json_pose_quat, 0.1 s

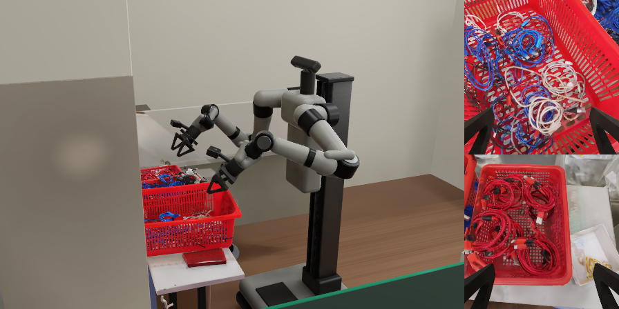R 506 -291 156, 72 -1 -70, 0 -100 1, 89. L 518 212 194, 57 -42 -71, -59 -81 0, 89. Base. Camera 1063 1694 886, -36 -87 -34, -92 38 0
{"right": {"position": [0.506, -0.291, 0.156], "rotation": [0.004, 0.921, 0.000, 0.388], "gripper": 0.089}, "left": {"position": [0.518, 0.212, 0.194], "rotation": [0.119, 0.879, -0.285, 0.363], "gripper": 0.089}, "base": [0.000, 0.000, 0.000]}

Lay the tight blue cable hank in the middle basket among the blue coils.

{"right": {"rotation": [0.004, 0.921, 0.000, 0.389]}, "base": [0.009, -0.003, 0.000]}
